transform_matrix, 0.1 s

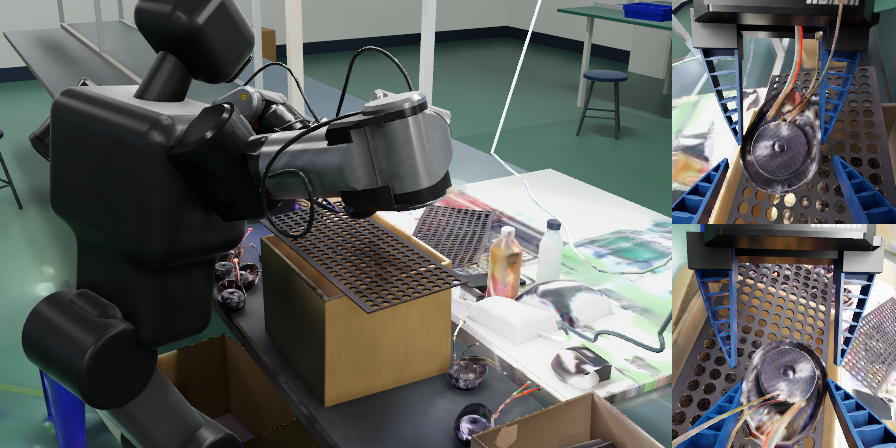R 330 -160 340, 35 61 -71, 93 -12 36, 66. L 337 -123 335, 2 -89 -45, -94 13 -31, 85. Camera -689 -1035 844, 68 63 -38, 68 -73 0
right matrix: -0.137 0.927 0.350 0.330 0.781 -0.116 0.613 -0.160 0.609 0.358 -0.708 0.340; gripper: 0.066
left matrix: -0.332 -0.943 0.025 0.337 -0.434 0.129 -0.892 -0.123 0.838 -0.306 -0.452 0.335; gripper: 0.085

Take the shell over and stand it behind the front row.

right matrix: -0.136 0.926 0.351 0.330 0.781 -0.117 0.613 -0.160 0.609 0.358 -0.708 0.340; gripper: 0.024
left matrix: -0.332 -0.943 0.025 0.337 -0.434 0.130 -0.892 -0.129 0.837 -0.307 -0.452 0.334; gripper: 0.081
